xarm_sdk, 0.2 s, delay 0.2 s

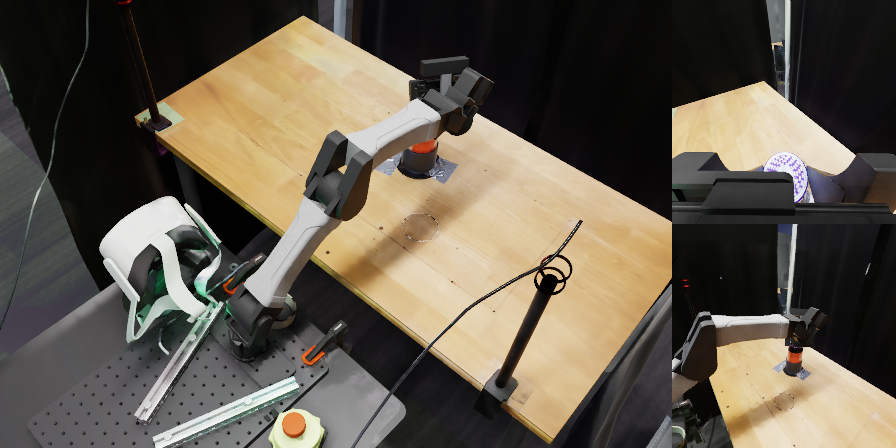R 596 107 155, 47 79 -40, 86 -52 -3, 63. Camera -297 -553 1137, 43 45 -78, 73 -69 0
arm.set_servo_cartesian([595.9, 106.9, 155.2, -176.0, -66.4, 55.1])
arm.set_gripper_position(727)

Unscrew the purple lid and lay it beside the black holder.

arm.set_servo_cartesian([596.1, 107.5, 168.2, -177.3, -68.5, 57.8])
arm.set_gripper_position(265)
